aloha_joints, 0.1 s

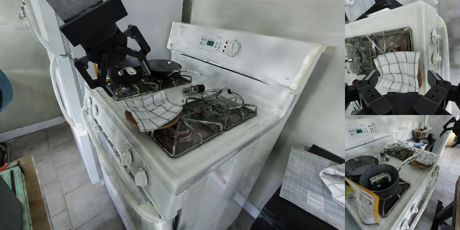R joints -214 -123 147 -139 -77 65, 371 -24 194, 46 -5 -88, -88 10 -47, 85. Camera 218 -366 341, 54 65 -53, 79 -61 6
[-3.739, -2.149, 2.562, -2.418, -1.346, 1.131, 0.99]

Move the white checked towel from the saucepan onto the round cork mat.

[-3.736, -2.160, 2.547, -2.399, -1.352, 1.132, 1.00]
